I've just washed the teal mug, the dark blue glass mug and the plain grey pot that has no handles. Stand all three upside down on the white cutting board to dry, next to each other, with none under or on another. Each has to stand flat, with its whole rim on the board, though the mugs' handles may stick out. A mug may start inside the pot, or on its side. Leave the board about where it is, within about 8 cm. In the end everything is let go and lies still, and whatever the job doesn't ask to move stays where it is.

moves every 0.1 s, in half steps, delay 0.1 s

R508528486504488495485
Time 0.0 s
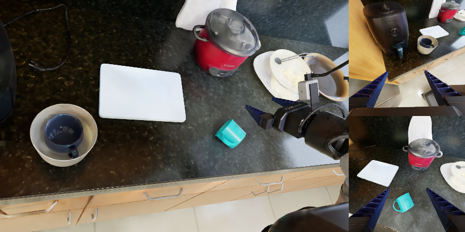C555 R610627348465557574590500543104e653630255 L440626266518558580598499478103e460587155

R515556471509478489485
R529588454510470485492
R531602445512462482500
R539610444511466483500
R537604447511466483500
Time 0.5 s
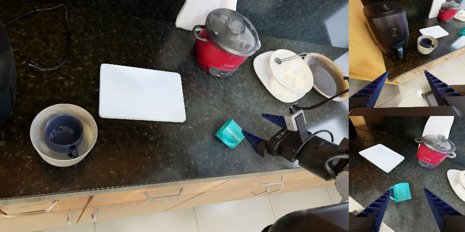C555 R614645338452555568573481566089e652636237 L440626266518558580598499478103e460587155

R528574461506478489500
R520548478504490495500
R509520492502494497500
R504508495e511490493
Re511490496
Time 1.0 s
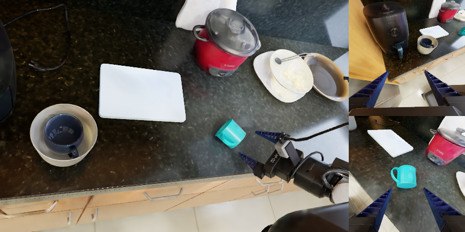C555 R619659332446555564560472575089e650637225 L440626266518558580598499478103e460587155

R500504497
hold
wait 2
R494510508
R486522514
R477530525500502503500
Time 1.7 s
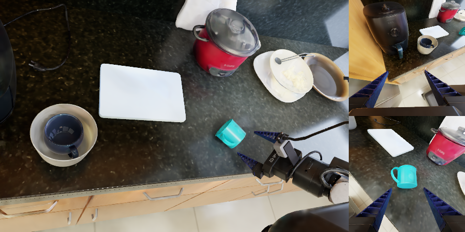C555 R618660332446556563559472575089e651636225 L440626266518558580598499478103e460587155

R472534529
R475528526e506496518
R479522524e516488515
R489518514
R493510509
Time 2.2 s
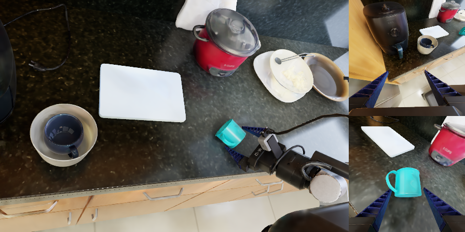C555 R612667338446555564560473575089e651637229 L440626266518558580598499478103e460587155

R498502506500500500473
R499500504500500500473e509492502
R500500503500500500486e509492502
R501502498500500500494
R501502498500500500494
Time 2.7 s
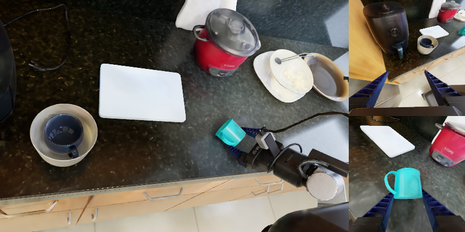C555 R612667340445555564560473575069e652637230 L440626266518558580598499478103e460587155

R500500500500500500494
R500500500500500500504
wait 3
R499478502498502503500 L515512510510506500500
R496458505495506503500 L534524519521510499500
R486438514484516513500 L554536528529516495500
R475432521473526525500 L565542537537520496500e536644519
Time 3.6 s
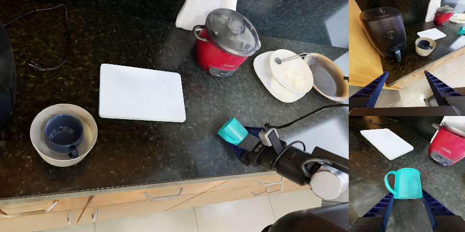C555 R611663340446556563565480573069e653635233 L445629269523549584596502473103e462596155

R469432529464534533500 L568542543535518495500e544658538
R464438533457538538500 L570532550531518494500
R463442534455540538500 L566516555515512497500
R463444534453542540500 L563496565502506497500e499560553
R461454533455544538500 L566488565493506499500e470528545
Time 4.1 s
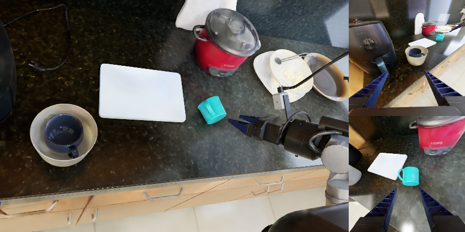C555 R602648346447562558585532543063e653632252 L461638281535530589592506462103e470627164

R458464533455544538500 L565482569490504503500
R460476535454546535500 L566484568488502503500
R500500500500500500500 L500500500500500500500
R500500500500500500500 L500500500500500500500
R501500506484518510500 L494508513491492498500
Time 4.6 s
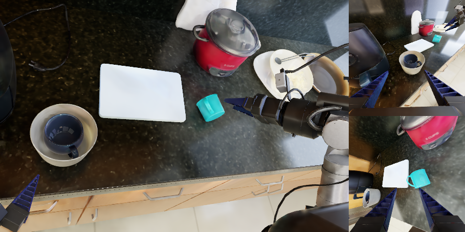C555 R596642351448566554581558508063e648629266 L471636292536535586592504461103e462629172

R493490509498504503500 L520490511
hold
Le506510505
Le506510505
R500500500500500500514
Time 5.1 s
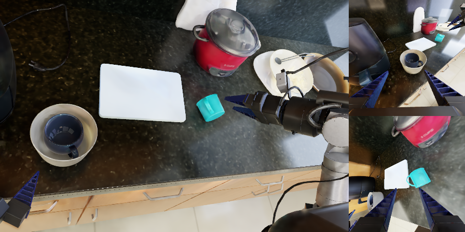C555 R595642352448567554580561501063e648628267 L472636293535537586592503461103e460628173

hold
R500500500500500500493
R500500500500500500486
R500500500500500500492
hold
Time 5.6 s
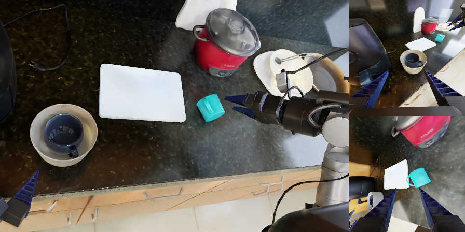C555 R595642352448567554580560501063e648628267 L472636294535537586592503461103e460628173

hold
hold
R501512498508494486526
R504522498515488474526
R503534492523482462514
R506540492528478451500
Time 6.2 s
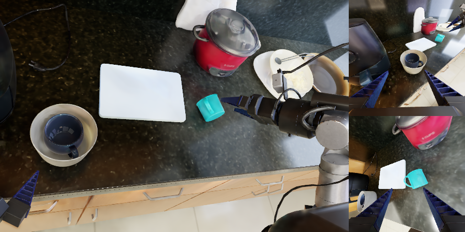C555 R596645352454569557587549511087e648629265 L472636294535537586592503461103e461629173

R502546488528474448500
R503546490531474448500
R503544490528476451500
R500542487526476454500
R500530490518484468500
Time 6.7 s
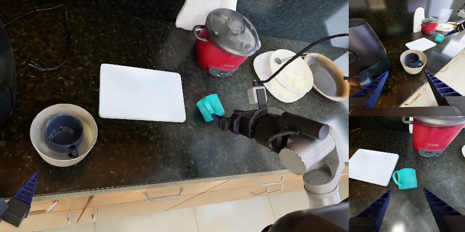C555 R598655352474568569593498537088e651630259 L472636294535537586592503461103e461629173

R499522489509490482500
R498506496505494491500
R498504496
hold
hold
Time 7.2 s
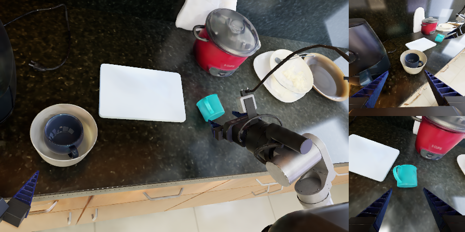C555 R598659351478566572589484542088e652631256 L472636294535537586592503461103e461629173

hold
R497508510
R492518519
R490530528
R488534534
R491532531
R492526527
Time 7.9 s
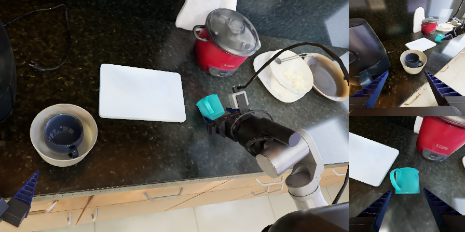C555 R596665357478566572589484543088e649633259 L472636294535537586592503461103e461629173

R493518515
R495510509
R498506506499500502471
R499502502502500501471
R500500500502500501484
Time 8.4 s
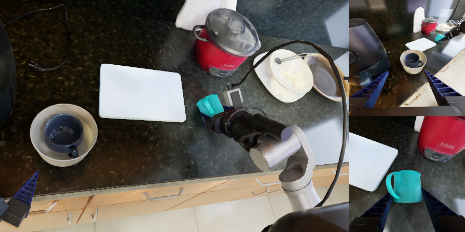C555 R595668360477566572589484543072e646634261 L472636294535537586592503461103e461629173

R500502497499500502491
R498500499499500502491
R500500500500500500491
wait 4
R500482500499502502490 L510498510
R499462502498502503490 L519496521497500500500
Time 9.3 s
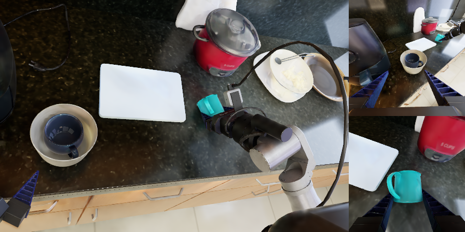C555 R595668360477566571589485543069e646634261 L472636294535537586592503462103e460629174

R489446507494512518490 L535492530494504501500
R489446511489522530490 L543490536494504501500
R482452514483528540490 L546490539493504502500
R482462514477534548490 L546490539493506502500
R480464515475536551490 L543490536493504502500
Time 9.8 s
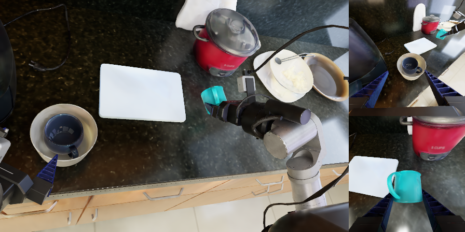C555 R593658361474568568595507530069e643633266 L478634302535542584592501462103e452628183

R480466515475538551490 L540494534492500501500
R478468518476540550490 L531500525486496502486
R475474516474538549490 L522506517483490502486
R472480516470538545490 L514508514482488504492
R472486519465540544490 L513512510479486504500
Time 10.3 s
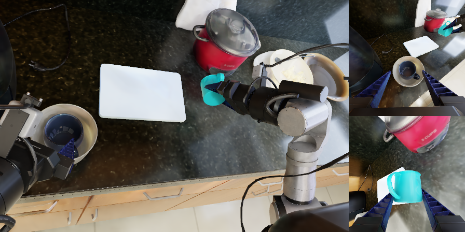C555 R586650365464570561581556484069e631634274 L486634310529553580595497468090e443626203

R469488519466540542490 L510510510479484504500
R471490518465540541490e475482529 L511510509479486504500
R469490519465540541490e482480526 L507512511479486504500
R474490520465540541490 L506512512478484503500
R468490518466540542490 L507512511478484503500
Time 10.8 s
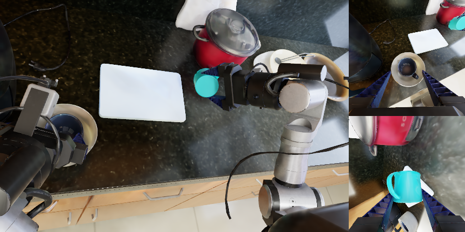C555 R578647369457574552540567438069e622630282 L487638312516569571599493484090e439620223

R468492518465540541490 L507512511479484504500
R465496521462540539490 L507514511478484503500e499448568
R463500521461540536490e477482520 L507514511478484503500e499440563
R456506524460540535490e477480520 L503512510479482504500
R457512525458540531490 L505514509478482503500
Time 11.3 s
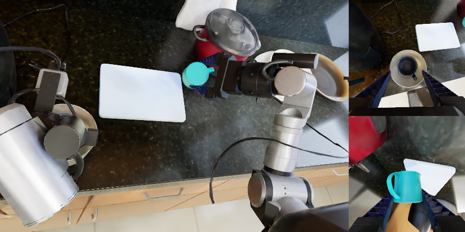C555 R569647374449573545487545412069e613627287 L488641315503582557600494503090e441610242

R453512524458540531490 L507514511478484503500e521462557
R455512525458540531490 L505514509478484503500e517454549
R464524520466532524490 L501512508478484503500
R472534516476524517490 L502512507478484503500
R487534507487512510490e503500500 L503510505486488502500
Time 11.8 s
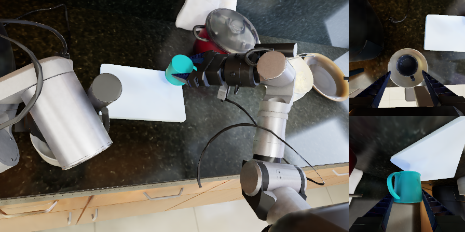C555 R559652380444574537450505414069e606622291 L490644317494592539598498519090e447603255

R493526502495504503490e513502500 L503506502492494501500e500462513
R506518502 L500504500e492464504
R503508500 L493500502
L498504499
hold
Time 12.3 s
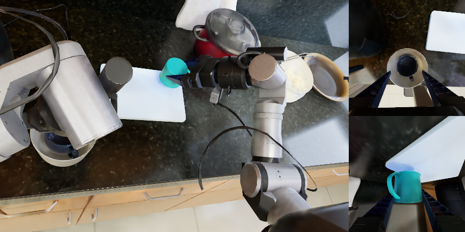C555 R557656381443574536447500415069e606622291 L490645318492594534597500524090e448598259

hold
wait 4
R503508500
R503518500
R506526499
R503528500
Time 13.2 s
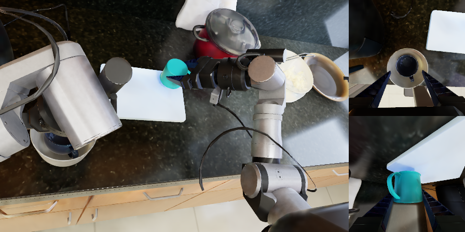C555 R558658381444574536446500416069e606622291 L490645318492594533597500524090e448598259

R501524498
R500520497
R497512498
R497508498e511500499
R496504499500498503517e513500500
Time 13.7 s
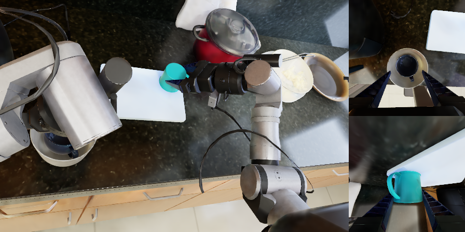C555 R558663381443574536446500416069e607623290 L490645318492594533597500524090e448598259

R504506498500500500517
R501504498500500500510
hold
hold
hold
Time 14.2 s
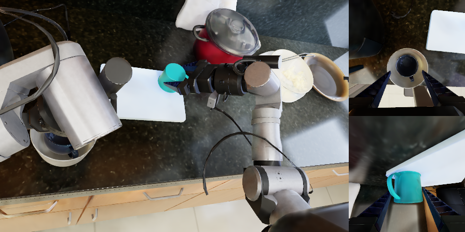C555 R559663381443574536447500415084e609623290 L490645318492594533597500524090e448599259

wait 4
R502472497 L500512503
R504444495 L501524506
R511412499 L501534508
R517396495504498498500 L501538511e494484498
R521404489514490498520 L501536506e490476497
R524420483522482497520 L495526503
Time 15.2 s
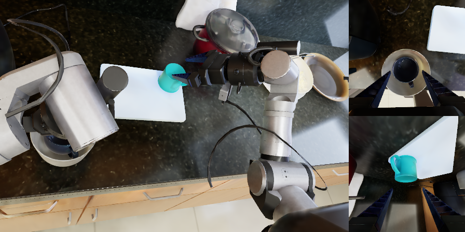C555 R560646378443574535449501414088e611621292 L490653319492594533597500523090e448599258

R534448473531472496510 L500524503
R539460467538464497500 L499524502
R542474467537466496500 L502524501e497490500
R539474470535470497500e556512478 L502522501e497486500
R527480478524480499500e548504484 L499512502
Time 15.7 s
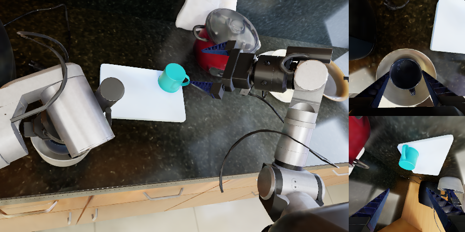C555 R567634370433564538476531408103e619623289 L490659320492594533597500523090e447598257

R520494488514488496500 L499506502
R506496492507492498500 L498502503500498500470
R507498498 L499502502500498500470
R504500501 L500500500500500500480
R504500501 L500500500500500500480
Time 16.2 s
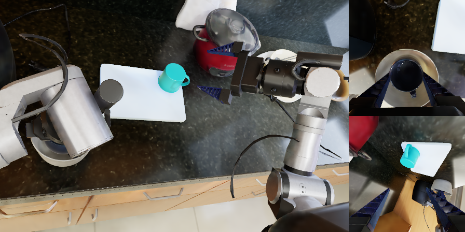C555 R570632368431561538485539409103e625624287 L490660320492594533597500524081e447597257

R504498501 L500500500500500500480
hold
hold
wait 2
R499498494507498501500 L500474500
R497494488513496500500 L500450500
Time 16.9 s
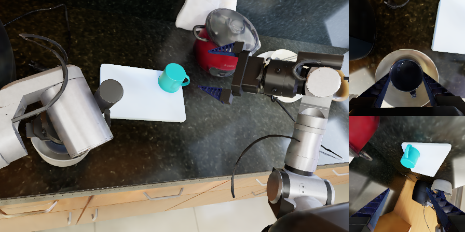C555 R571632368431561539485540410103e625624286 L490660319492594532597500524081e447597257

R494492482519492502500 L501414508
R493488479525488504500 L502396507
R495490478526488503500 L513398516506498492490
R493490477526488503500e515524471 L522408520507496485490e499442502
R493488477526488503500e514524470 L548436530509490466490e494462495
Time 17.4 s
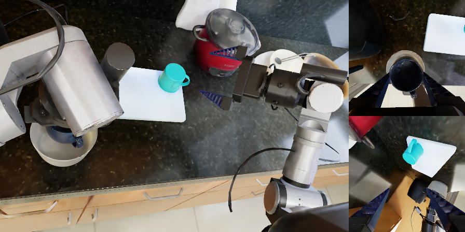C555 R570629363426551543492558419103e627630281 L492640320495595532597496525081e447589259

R497492478526488500500 L566456545513486452490
R493488477526488503500 L581474546510486442490
R493490477525490504500 L586478550511484437490
R493490477525490504500 L588480547511484437490
R495488478526488503500 L586480545511484437490
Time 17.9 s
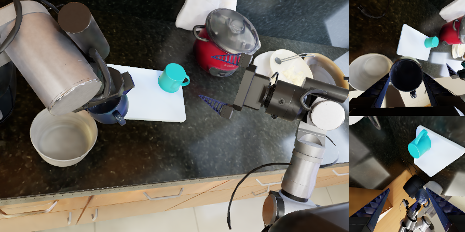C555 R568626357420539546499575434103e628636274 L511631331534584543580450534081e446592257

R495488478526488503500 L588478547511484437490
R495488478526490503500 L587478548511484437490e520590491
R494488475525488504500 L587476548511484437490e533600490
R494488475525488504500 L585476547512484436490
R496490479523490503500 L579478545512484440490
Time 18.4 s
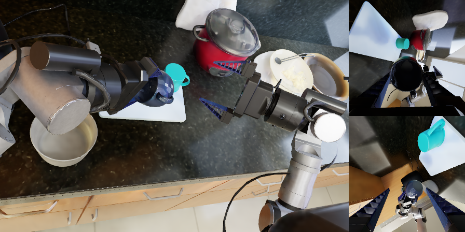C555 R567623351414526544504589455103e628639269 L535627344566548557533413535081e450612255

R495490481523490503500 L575480541509484443490
R496492486516494502500 L552482528507490459490
R497498490509496502500 L530488516504494475490
R498498493 L511490511503496490490
L505492504
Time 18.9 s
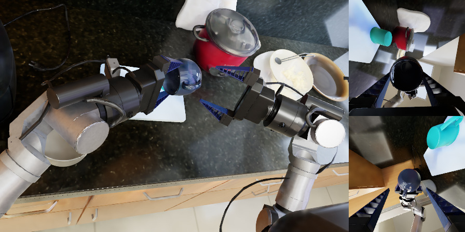C555 R567621348411518542505595469103e627641267 L549624351572519566496405532081e461628253

L500492503
L502490501
L502490501
L500492500
L500494500
L500494500
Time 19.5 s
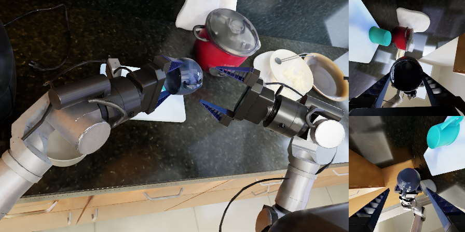C555 R566621347411517542504595469103e626641267 L550624351572519567496405531081e462629253

hold
hold
hold
hold
R489502507
R479506511
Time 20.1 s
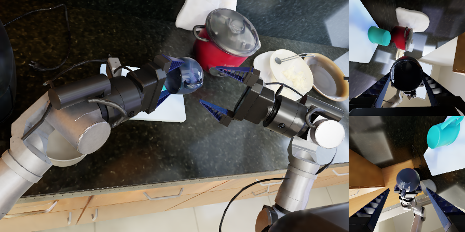C555 R566621347411517542504595470103e626642267 L550623351572518567496405531081e462629253

R465508518
R458512521
R457510522
R458510521
R470508515
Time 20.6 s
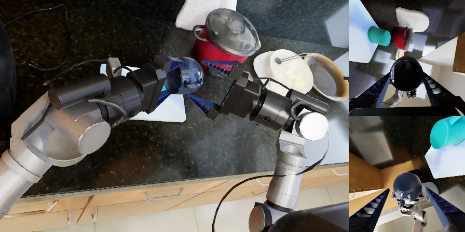C555 R558623352411517542504595470103e622641269 L550623351572518567496405531081e462629253

R481506508e507494508
R491502505500498500460e513494506
R499504502498498499460
R499502502498500499472
R499502502498500499480
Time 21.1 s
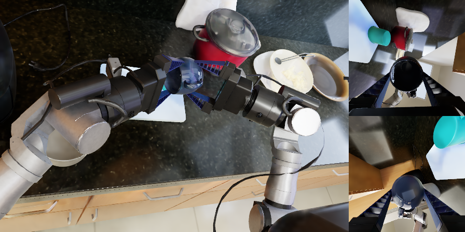C555 R554624354410517541504595470082e622641270 L550623351572518567495405531081e462629253

R499502502498500499480
R500502500500500500480
hold
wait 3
L500502500500500500523
L500502500500500500523
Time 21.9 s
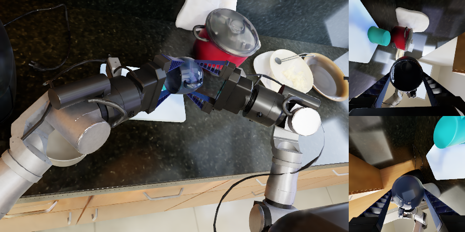C555 R554624354410517541504595470082e622641270 L549623352572518567495405531084e462629253

L500502500500500500517
R499492502 L501506498
R499492502 L501506498
R497492500 L501504498
R500494500
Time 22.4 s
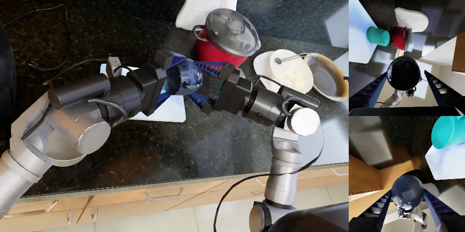C555 R554625354411518541505595469082e622641270 L549623352572517567495405530103e461629252

R500496500 L476498479
L454492458497500500500
R502502501508496486490 L432492441488492493500
R505506504518494474490 L425492430478488485500
R507510508529490460490 L425504430465480480460
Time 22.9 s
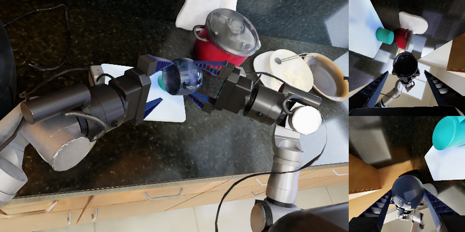C555 R554625354411521540511596473082e623639272 L539622342571519568490407537103e454629243

R505516507534488450490 L430508437456474475460e479518420
R507514508537488450490 L434512435453472473460e488520424
R508514506538486449490 L432512438452470470460
R509516507537488447490 L432512438453470473467
R508514506537488447490 L430514440450470473483
